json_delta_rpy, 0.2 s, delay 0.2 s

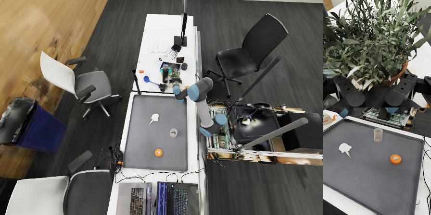R 430 -514 107, 2 -87 -49, -100 -3 1, 80. Camera 519 569 1502, 3 -45 -89, -100 -7 0

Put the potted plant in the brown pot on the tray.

{"arm": {"grip": 0.47}}
